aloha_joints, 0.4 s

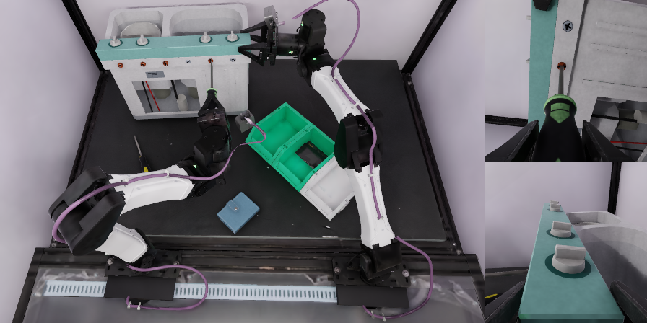R joints 20 146 137 14 -68 6, 539 52 311, 4 100 3, 100 -4 -1, 57. L joints -47 83 40 42 -56 83, 357 125 273, 99 15 -1, 1 -12 -99, 31. Camera -176 22 955, 47 3 -88, 4 -100 -1
[-0.813, 1.441, 0.696, 0.740, -0.978, 1.447, 0.35, 0.346, 2.556, 2.395, 0.249, -1.192, 0.096, 0.66]

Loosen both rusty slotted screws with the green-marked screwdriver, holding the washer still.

[-0.799, 1.437, 0.691, 0.741, -0.964, 1.444, 0.22, 0.342, 2.556, 2.395, 0.248, -1.188, 0.103, 0.59]
